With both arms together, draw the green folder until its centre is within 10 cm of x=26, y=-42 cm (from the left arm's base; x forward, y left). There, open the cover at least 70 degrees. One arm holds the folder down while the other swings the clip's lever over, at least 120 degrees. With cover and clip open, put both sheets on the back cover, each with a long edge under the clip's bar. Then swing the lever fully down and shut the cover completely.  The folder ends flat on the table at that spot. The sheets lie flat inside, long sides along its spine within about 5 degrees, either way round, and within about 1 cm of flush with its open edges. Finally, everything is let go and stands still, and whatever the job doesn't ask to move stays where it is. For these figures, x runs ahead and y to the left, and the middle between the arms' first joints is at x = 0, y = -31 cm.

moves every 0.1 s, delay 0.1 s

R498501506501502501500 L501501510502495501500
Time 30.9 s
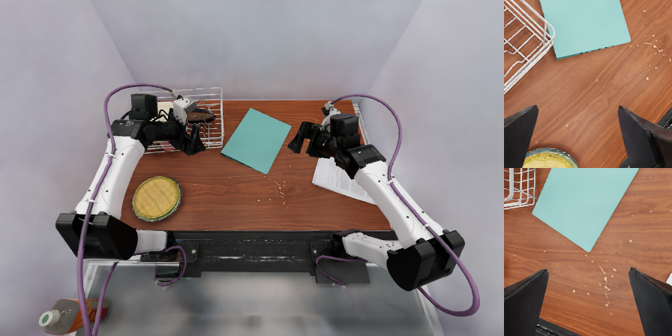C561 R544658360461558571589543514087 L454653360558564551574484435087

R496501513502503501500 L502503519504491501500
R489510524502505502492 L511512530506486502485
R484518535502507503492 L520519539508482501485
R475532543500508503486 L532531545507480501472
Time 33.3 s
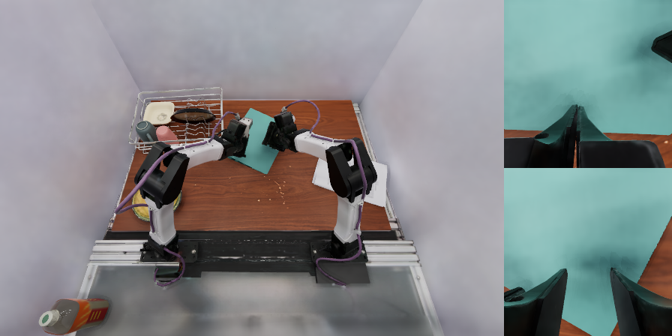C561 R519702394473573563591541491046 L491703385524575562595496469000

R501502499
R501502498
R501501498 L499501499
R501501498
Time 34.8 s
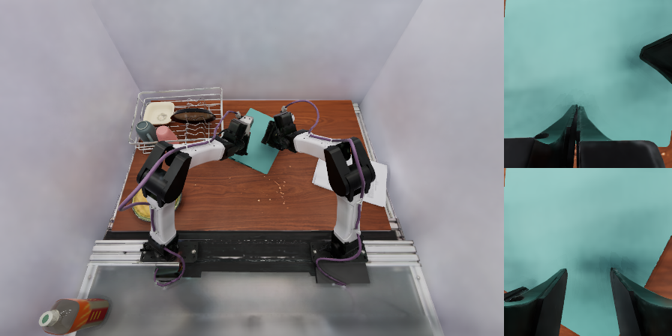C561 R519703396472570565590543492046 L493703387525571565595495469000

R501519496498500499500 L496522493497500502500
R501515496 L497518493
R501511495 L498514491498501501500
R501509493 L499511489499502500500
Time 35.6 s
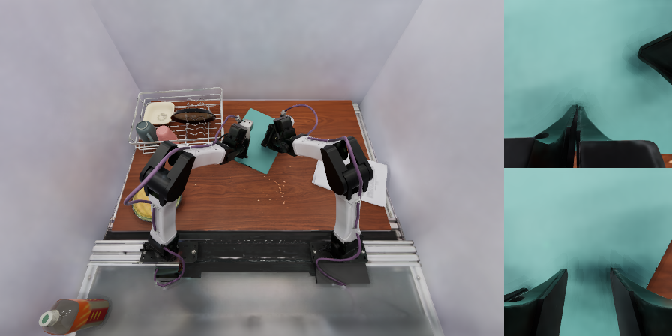C561 R519707396472569567590543493046 L493707387526570567595495469000

R502509454495495498500 L502509443494511500500
R502509451495494498500 L503509440494513499500
R503508448495494498500 L502508437494513499500
R503508447496493499500 L502507436494513499500
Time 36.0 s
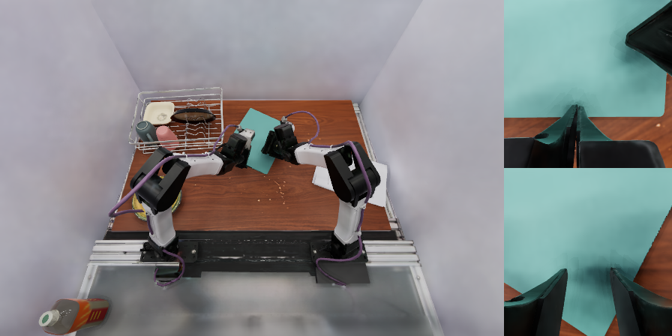C561 R519707385470569566590543496045 L495708373532571563592493461000

R503507445496493499500 L503504435495513498500
R503506445496493499500 L506497439497513496500
R503506444496493499500 L506494440498513495500
R502502446497494500500 L507494441498512495500
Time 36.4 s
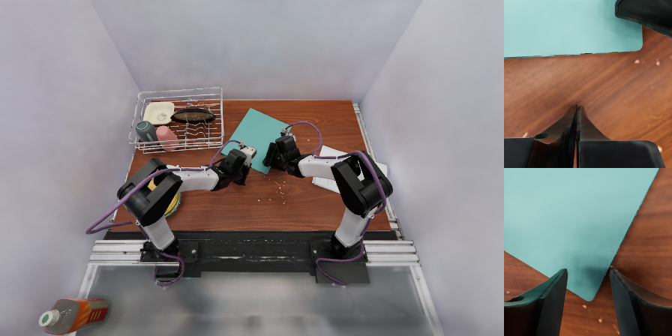C561 R520708372468570563591542499045 L495711356538575555587492452000

R502498449498494500500 L506496442498512495500
R502498451499495501500 L505498442497511496500
R503499455499496500500 L504499445497511496500
R504500457500497500500 L503499447497510496500
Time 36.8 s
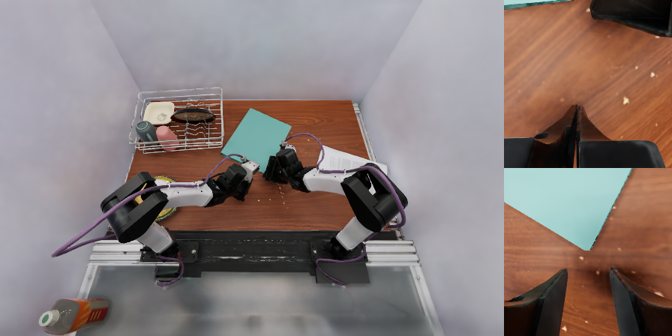C561 R520709354464572558591541505045 L498709336547574548579488440000

R503499462500497500500 L502500451497509497500
R504499464500497500500 L501501454497508498500
R504499469 L500502460497507498500
R505501471500498500500 L498504463497507499500
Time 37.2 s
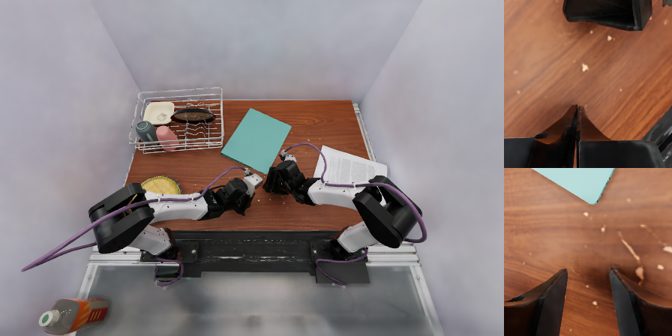C561 R520709343460572557590542510045 L501708322555573541572485432000

R505502476 L495505470497505500500
R506503480499499499500 L494504475498504500500
R506503487 L493504483499503501500
R506503490499499498500 L491505489
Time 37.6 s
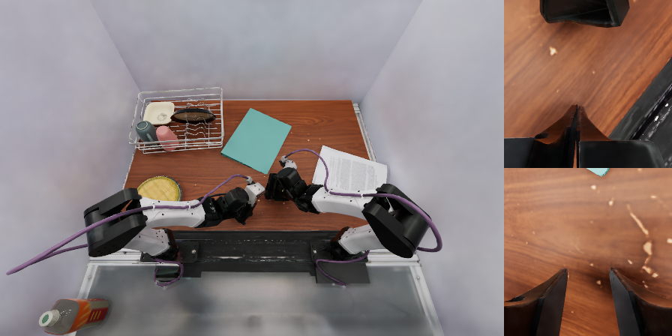C561 R519708336458571556589543513045 L503708314559572536566482427000

R506504493 L491505494
R506504493 L490506495
R506504494 L490506495
R506503494 L491506495
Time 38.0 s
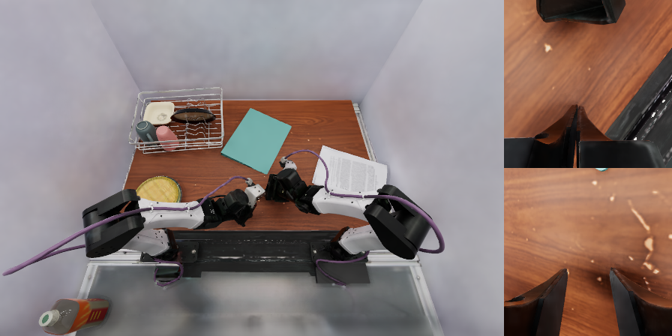C561 R519708336458572556590542513045 L502708313559572536566482427000

R506503495 L494504497
R506503495 L497502498
R505503496
R504503497
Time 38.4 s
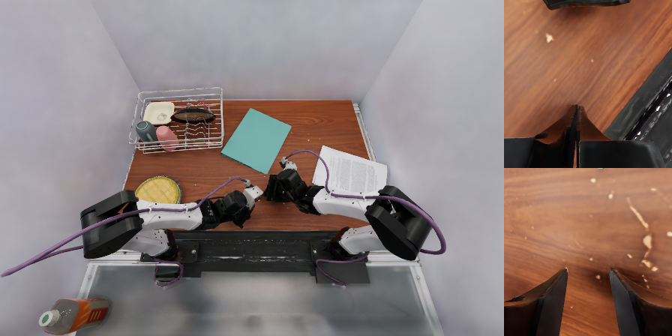C561 R520708335458572555590542513045 L500709312558574535566483427000

R502502498
hold
hold
hold
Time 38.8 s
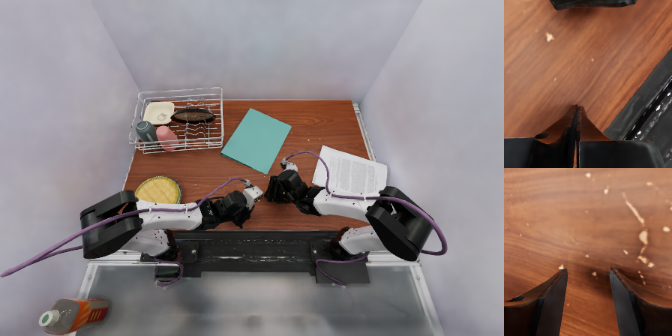C561 R521709334459573555590541513045 L500709312558574535566483427000

hold
R498496502501500501500 L504495502500500498500
R496492504502500502500 L507490503501500497500
R490481510504500505500 L515478507503500494500
R485472515506500507500 L523466511504500490500
R480466519507500508500 L526462515505501490500
R476460523508499509500 L527461518505501491500
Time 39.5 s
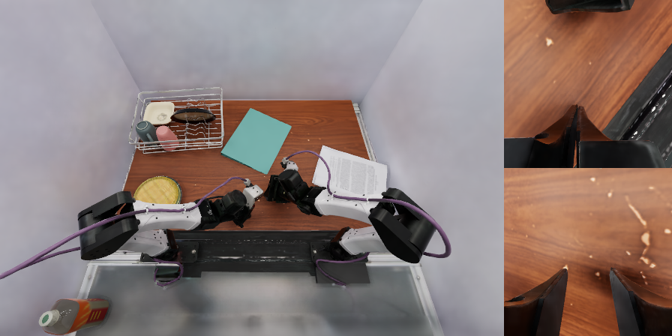C561 R520706335457571556589543514045 L502706312560571536566482427000

R481468530504499505500 L514474529503500498500
R490479534500500500500 L500486539501498505500
R499490546495501495500 L487495559500494511500
R506502554491503491500 L481502570499493515500
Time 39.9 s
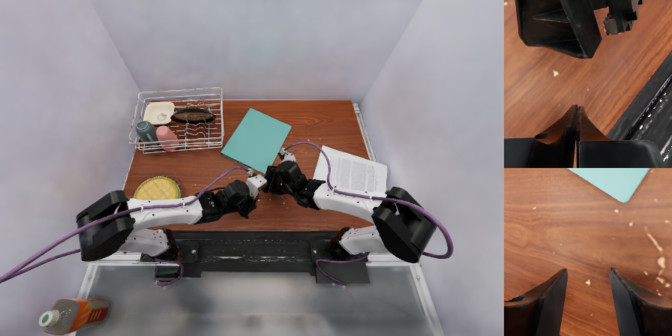C561 R515698343456566560588546514045 L506698321561568541568482429000

R508505561488503489500 L478504575498492516500
R508504563488504489500 L478503577498492516500
R506501564489503490500 L478502577498491516500
R507501562489504491500 L477501577498491517500
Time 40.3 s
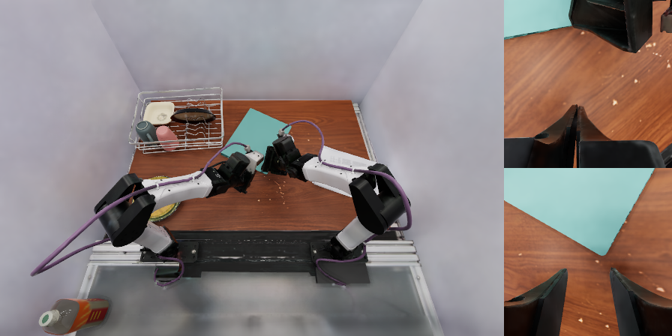C561 R518699363468576557593537503045 L499698344544576547579491440000

R505502559491503493500 L478501578498491516500
R503502558493503494500 L477500579499490515500
R500506549496501497500 L482503572501492511500
R497510543499500499500 L486505565502494508500
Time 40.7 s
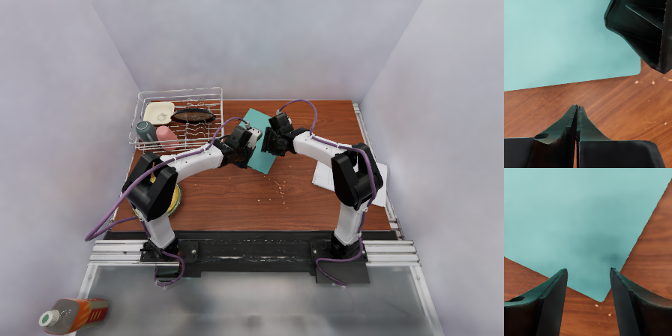C561 R518698383477581555595531495045 L495697369529581550587500450000

R498517532 L492513549502497505500
R498521527501499501500 L496519540502499503500
R499520520 L496523527
R498515516502499503500 L496523522
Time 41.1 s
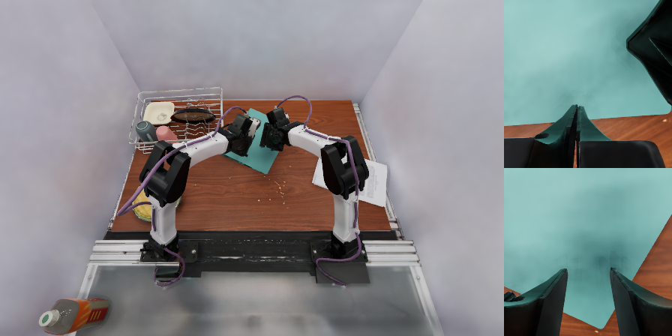C561 R518704391479582553596528493045 L493702382523583552589504455000

R497510514503499503500 L498516519503501500500
R498511511502499503500 L498513516504501499500
R499514508 L497513513
R501517505 L496515510502501500500
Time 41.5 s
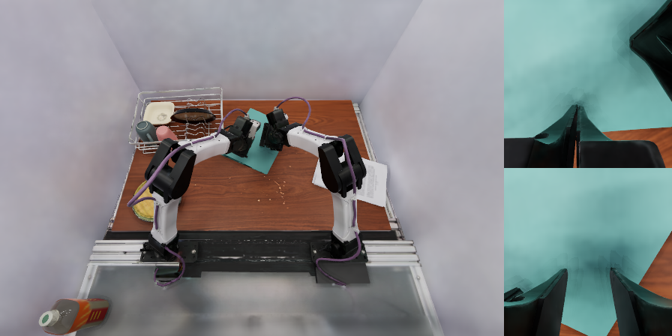C561 R518706393479581555595529494045 L493706384522583552589504455000

R502517503498499501500 L495516508
R502516502 L494515507500500501500
R502513503 L494513507
R502512503 L494512507
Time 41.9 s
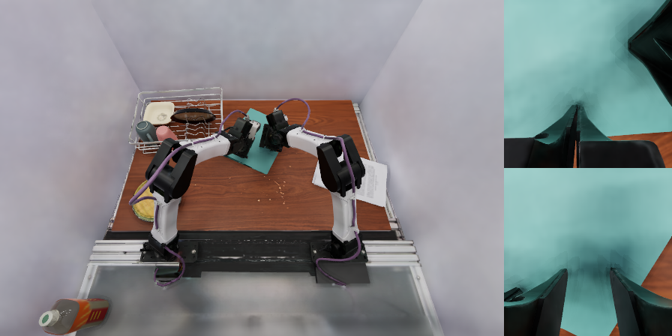C561 R517708393479581555595530494045 L493708384523582553589504455000

R502512503 L494512507
R502512503 L494512507
R502512503 L494512507
R501512503 L494512506
R501512503 L494512504
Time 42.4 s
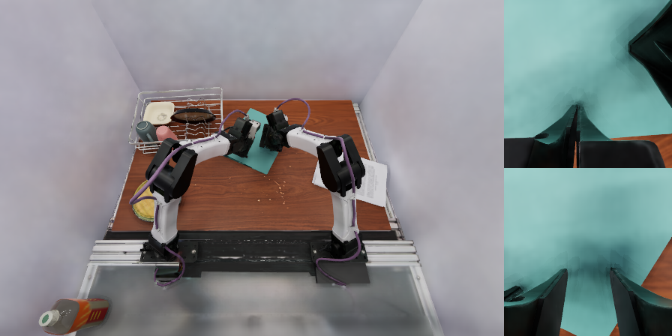C561 R517708393478581555595530494045 L493707385523581553589504455000

R501512501 L494512503
R501511501 L494511501498500502500
R501512500 L494511500498500503500
R502512500 L494511499497500503500
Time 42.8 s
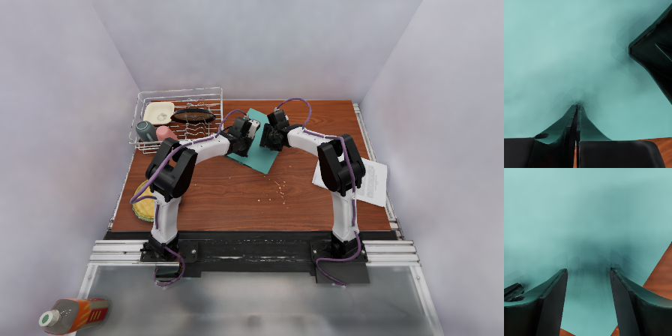C561 R517708394477580555595532494045 L494707386524580554589504454000

R502512500 L494511499497500503500
R502512500 L494511498497500503500
R502512500 L494511497497499503500
R501512499 L494511497497499503500
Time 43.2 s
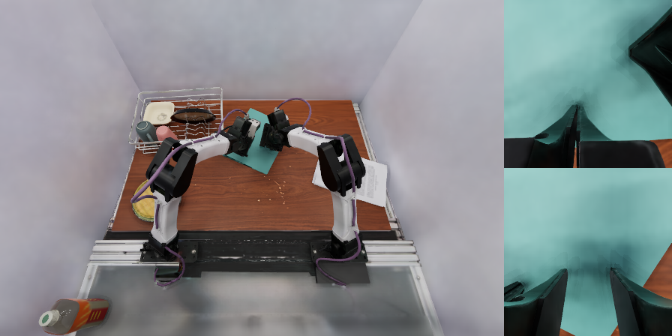C561 R517708394476580555595532494045 L494707387525580554589504454000

R502512499 L494511497497499503500
R501511498 L494511495497500503500
R501511498 L495510494498501502500
R501511494499499499500 L496510490498502502500
R501511491 L496510486498503502500
R501510486499498499500 L496510479497504502500
R502510482498497498500 L497510474497505503500
R503510478497497498500 L497510468495505503500
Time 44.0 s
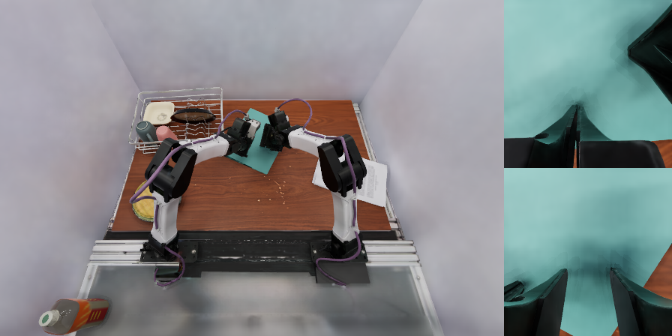C561 R517708394475579557594533495045 L494707387526578557588505453000

R504511474496497497500 L498510463494506504500
R505511471494497496500 L497511459492506505500
R505512467492497496500 L496511455490507506500
R505512466491497495500 L496511455489506507500
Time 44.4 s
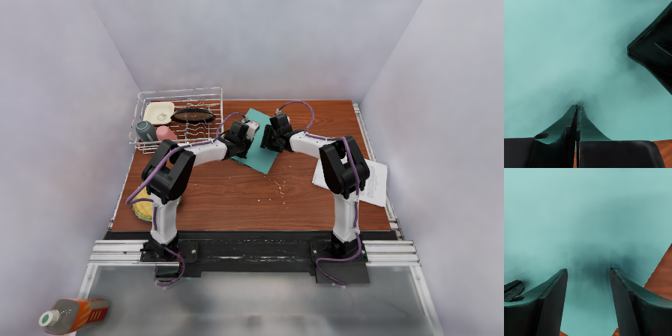C561 R518707393473575560594535497045 L494707386529575560587505451000

R505513466490497495500 L496511456489505507500
R504513468490497495500 L496511460488505506500
R503512471490497495500 L496511462488504506500
R503512471490497495500 L496511464488504506500
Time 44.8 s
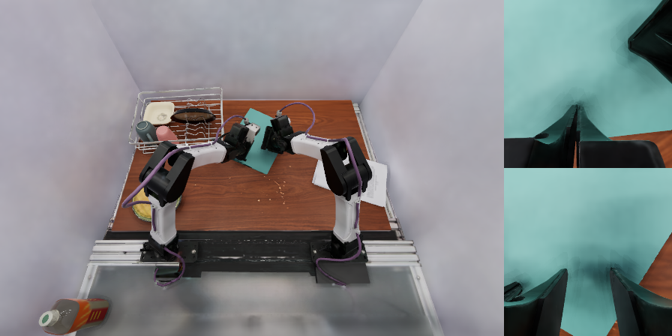C561 R518707392473575560594535498045 L493707384529575560586507450000

R503512472490497494500 L496511464488504506500
R503512472490497494500 L496511464488504506500
R503512472490497495500 L496511464488504505500
R503512473490498495500 L496511466489503505500
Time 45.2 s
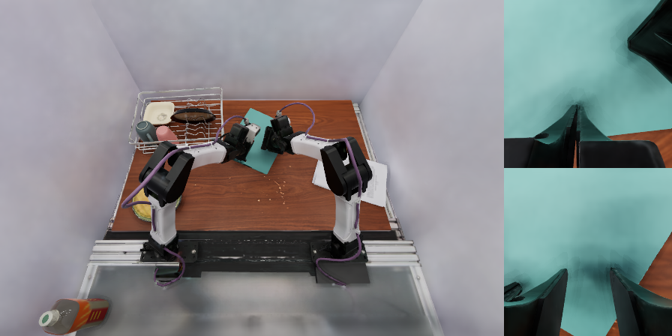C561 R518707391473575560594534498045 L493707383529575559586507449000

R504511477491499496500 L496510471489502504500
R504510483492499496500 L495510479491501504500
R505510487493500497500 L494509485492500503500
R504509490494500498500 L494509488493500502500
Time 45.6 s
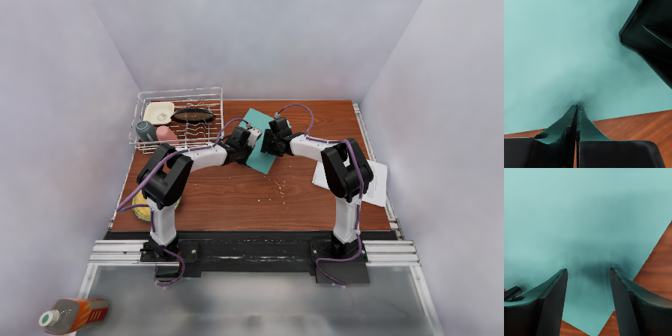C561 R518708387475578557595532499045 L494708378529578556584507446000

R504509492495500498500 L494509489493500502500
R503508493496500499500 L495509489494500502500
R503508494496500499500 L495509489494500502500
R503508494496500499500 L495508490494500502500
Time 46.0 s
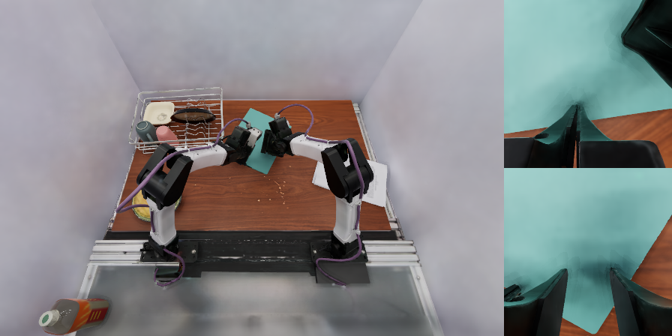C561 R518708387475579557595531498045 L494708377529578555584507446000

R503508494496500499500 L495508490494499502500
R503508494496500499500 L495508491494499502500
R503508494496500499500 L495508492495499502500
R503508495496500499500 L495508493495499502500
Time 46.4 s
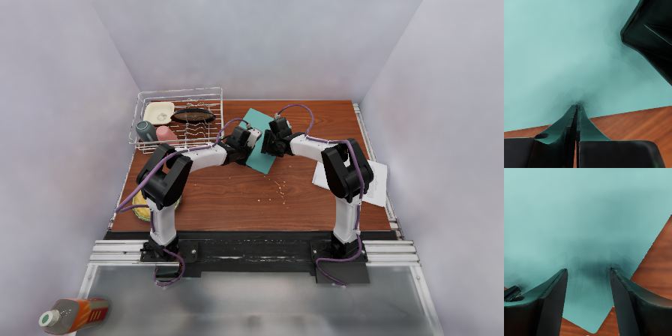C561 R518708387475579556595531498045 L494708377529579554584506446000

R503508495496500499500 L495508493495499502500
R503508495496500499500 L495508493495499502500
R503508495496500499500 L495508493495499502500
R503508495496500499500 L495508493496499502500
R503508495496500499500 L495508493496499502500
R503508495496500499500 L495508493496499502500
R503508495496500499500 L495508493496499502500
R503508495496500499500 L495508493495499502500
R503508495496500499500 L495508493496499502500
R502506496497500499500 L497503496497499501500
R502504497 L499498499498499501500
R500499500499500500500 L505485507501499498500
R498494503500500501500 L510471515505499495500
R496487507502500502500 L514463522510498491514
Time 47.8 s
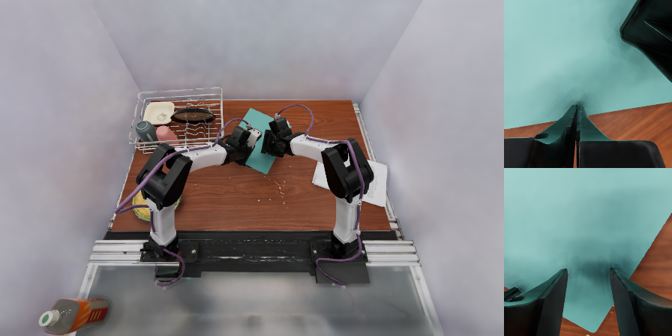C561 R518708386475579556595531498045 L494708375529580552583505445000

R493479512504500503500 L517456529515497487507
R491473516506500504500 L513453531519495483516
R490467521508500505500 L507450533523492479507
R491466527509500505500 L500449531526491476523
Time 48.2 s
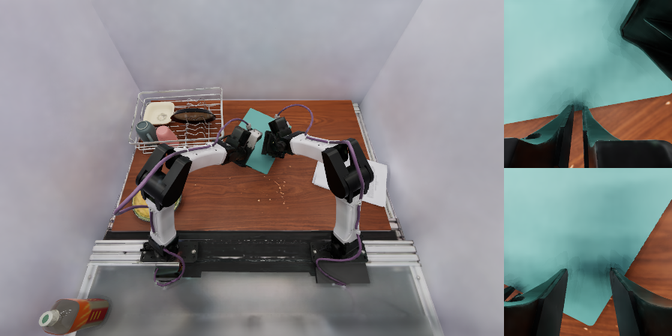C561 R519708384477582552596529497045 L494708373531581550584502445012

R493465533509500505500 L498446534528490475515
R497465543509501505500 L496441540531489473525
R501466554510501505500 L497436544533488472515
R505469561510502504500 L497435543533489472525
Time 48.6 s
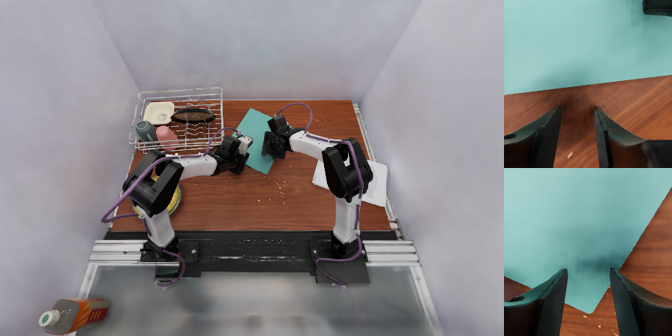C561 R519708382477586546596527497045 L488710368535576554587496450040

R511471564510503504500 L497434541533489472516
R511470566511503504500 L496432541534489472525
R510469566512503504500 L495430540535489472516
R507470566514502504500 L494427543536490471522
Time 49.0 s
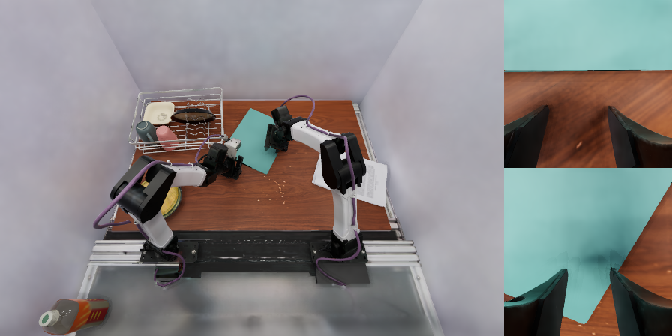C561 R523708390480589542597525493045 L483710366539568562589489456064

R505472565516502505500 L492426544537491470512
R503476561517502505500 L486435549536490472509
R502479558518502505500 L480444551535490475500
R501480555519502505500 L481459547528490482500
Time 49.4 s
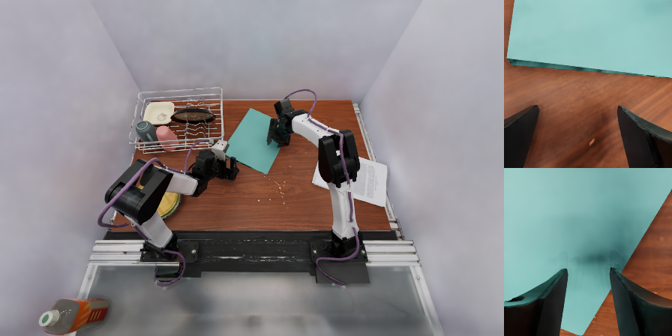C561 R526709398481590540597524491045 L476708368544551574590479462085

R500481554519501506500 L482472539521491488500
R500484552519502505500 L488473530516493492500
R500487552519502505500 L492473526514494494500
R499489550519502505500 L493474523513494495500
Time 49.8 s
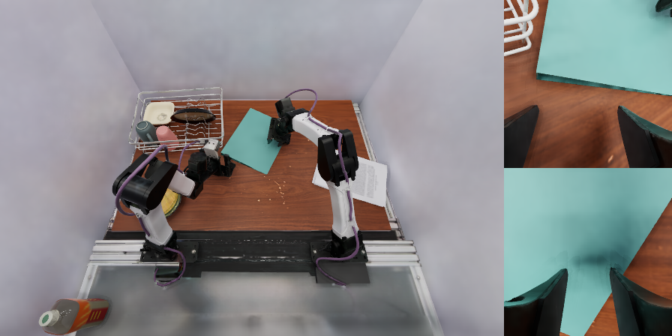C561 R526709400480590539596526491045 L473708372544541580590475464086

R499492549519502504500 L493474523512494495500
R499494549519502504500 L493474523512494495500
R500497549519502504500 L493474523512494496500
R500498548519502504500 L495475524512495496500
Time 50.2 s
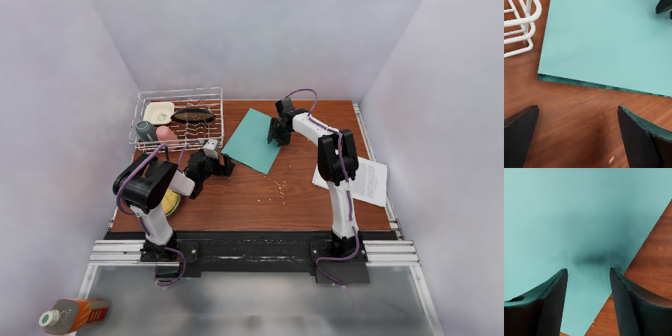C561 R526709400479590539596526491045 L472708373544540581590474464086

R500499548519502504500 L499476525512496496500
R500500548518502504500 L504479526512497497500
R500502547518502504500 L508481527511498497500
R500502547518502504500 L510484527510498497500
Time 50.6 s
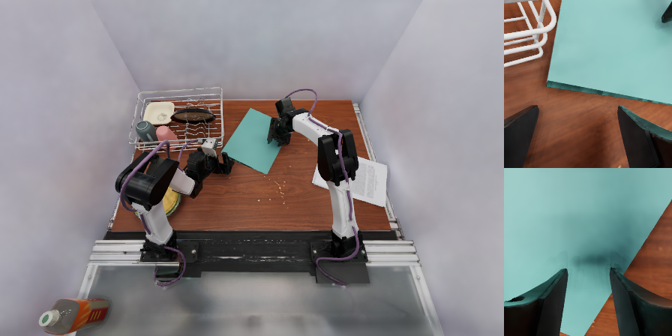C561 R526709400479590539596526492045 L471707376542537583590474466086

R500502547518502504500 L511486525509499497500
R500501547518502504500 L511489521508499498500
R500501547518502504500 L511491518507500498500
R500501547518503504500 L509494513506500499500
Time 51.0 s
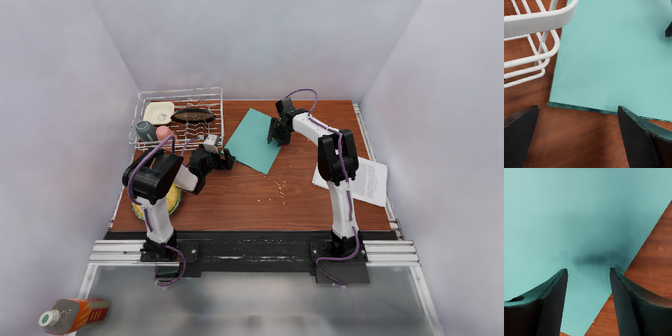C561 R526709400479590539596526492045 L472707381541534584591474466086

R500502547518503504500 L508496510505500499500
R500502547518503503500 L507496506504500499500
R500501547518502504500 L506496505
R500502547518502504500 L506496504
